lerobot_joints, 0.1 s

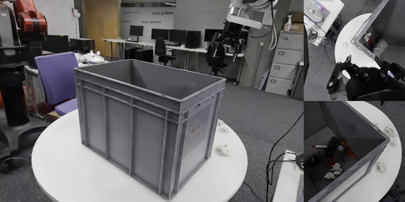R joints 1 -12 -12 -107 11 96 41, 500 -47 499, 5 22 -97, 79 59 18, 87. Camera 185 886 649, 56 -74 -37, -78 -62 5
{"j1.pos": 1.0, "j2.pos": -11.9, "j3.pos": -11.6, "j4.pos": -106.7, "j5.pos": 10.8, "j6.pos": 96.5, "j7.pos": 40.8, "grip.pos": 100}

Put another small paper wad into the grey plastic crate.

{"j1.pos": -0.2, "j2.pos": -17.2, "j3.pos": -13.2, "j4.pos": -117.1, "j5.pos": 8.9, "j6.pos": 104.2, "j7.pos": 35.1, "grip.pos": 100}
